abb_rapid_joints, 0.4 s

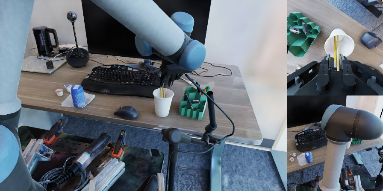R joints -221 -66 105 -135 -71 109, 595 -233 149, 28 18 -94, -52 85 1, 26. Camera -167 -359 561, 82 24 -53, 28 -96 0
MoveAbsJ [-220.8,-65.8,104.6,-134.7,-71.4,108.9], vmax, fine, tool0;
g_MoveTo 25.7;

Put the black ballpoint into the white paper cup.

MoveAbsJ [-220.9,-67.1,104.0,-133.0,-71.4,108.9], vmax, fine, tool0;
